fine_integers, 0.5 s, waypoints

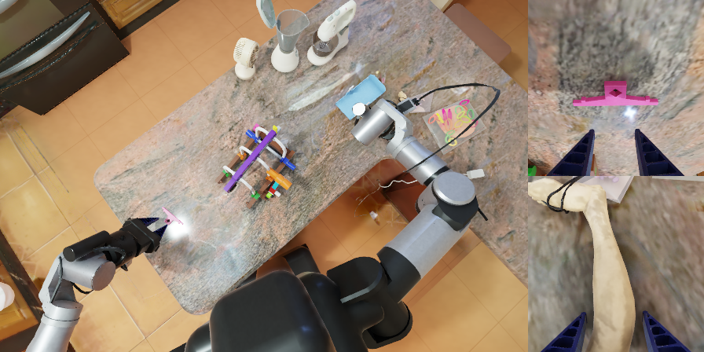R 350 -640 21, 6 -62 -78, -100 -8 -2, 46. L 366 221 61, 19 -37 -91, 89 45 0, 36. Camera 223 -84 960, 15 -7 -99, -43 -90 0
34980,-63958,2055,19117,-17760,6870,4625,36575,22130,6101,14498,23426,-3152,3556

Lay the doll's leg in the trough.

34981,-64066,2061,19103,-17744,6896,0,36563,22123,6118,14526,23422,-3161,3544
